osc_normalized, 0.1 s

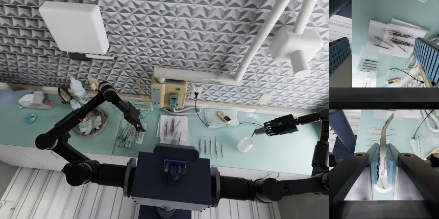R 391 -523 283, 0 70 -71, 100 2 2, 8. L 357 195 294, 12 -36 -93, 96 28 1, 83. Camera -196 30 1298, 56 4 -83, 10 -100 2

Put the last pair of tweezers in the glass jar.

[0.018, -0.027, -0.195, 0.000, 0.000, 0.000, 1.00, 0.000, 0.000, 0.000, 0.000, 0.000, 0.000, -1.00]
